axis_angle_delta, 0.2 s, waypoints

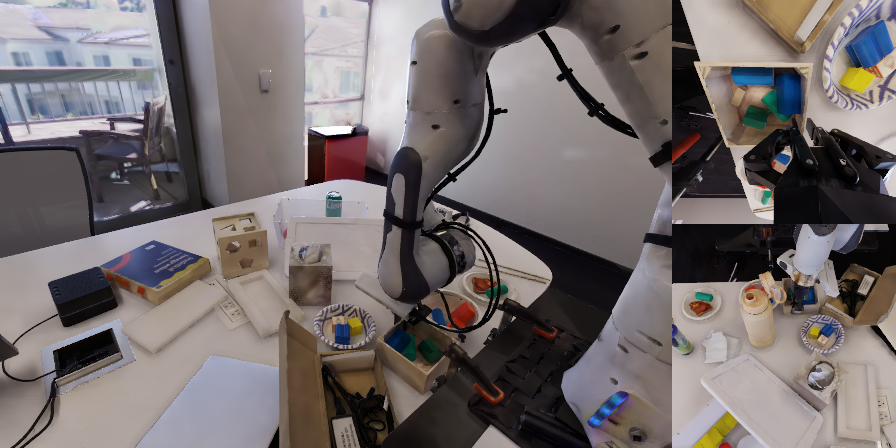R 392 -16 49, 1 -13 -99, 100 5 0, 22. Camera 36 535 641, 66 -59 -46, -66 -75 4

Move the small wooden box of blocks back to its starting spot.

position: -0.1 0.0 0.1; rotation: 0.19 -0.89 0.42 0.2; gripper: 2.0
